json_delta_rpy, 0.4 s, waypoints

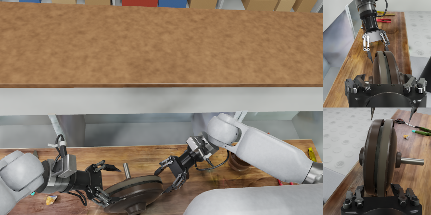R 294 105 106, -32 64 -70, 89 45 1, 58. L 270 225 203, 11 -74 -66, -99 -14 -1, 84. Camera -9 203 996, 57 -12 -81, -8 -99 10

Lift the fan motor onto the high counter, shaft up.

{"right": {"position": {"x": -0.1, "y": 0.1, "z": 0.1}, "grip": 0.20}, "left": {"position": {"x": -12.9, "y": 60.4, "z": -59.8}, "rotation": {"roll": 2.6, "pitch": 0.7, "yaw": -4.1}}}
